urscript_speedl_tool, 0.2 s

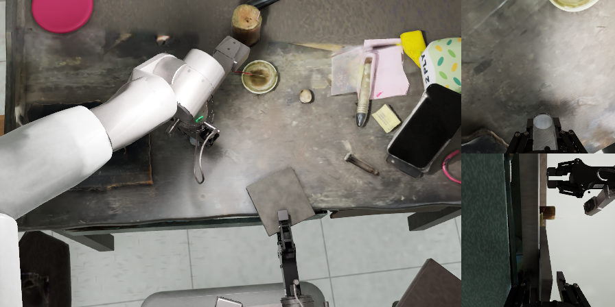R 93 1017 158, -12 -1 99, 1 -100 -1, 36. L -64 988 304, 0 100 -1, 85 -1 -53, 26. Camera 1023, 0 96 27, 100 0 0

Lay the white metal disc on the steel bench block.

speedl(in_tool([-0.013, 0.013, -0.133, 0.18, 0.18, -0.02]), a=5) # right
rq_move(123) # right
speedl(in_tool([0.000, 0.000, 0.000, 0.00, 0.00, 0.00]), a=5) # left
rq_move(186) # left
